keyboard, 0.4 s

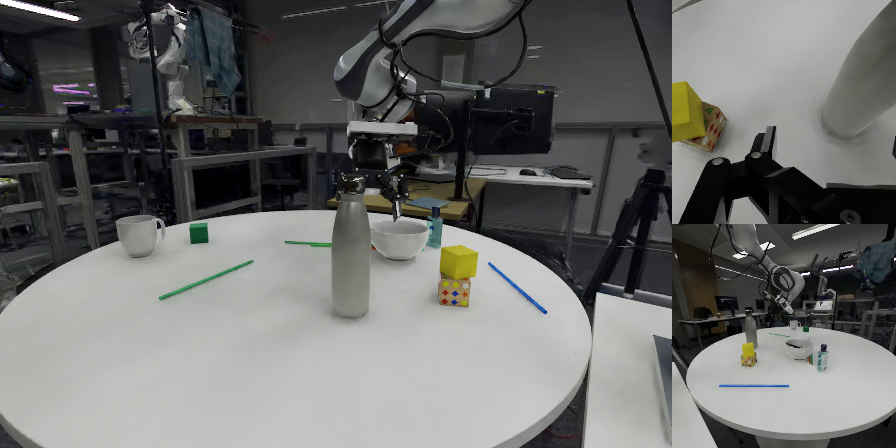R 76 172 684, 3 73 -68, -99 -5 -10, 87. Camera 328, 0 26 97, 100 -1 0

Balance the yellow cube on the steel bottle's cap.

> d54 r2 s4 i15 q5 j3
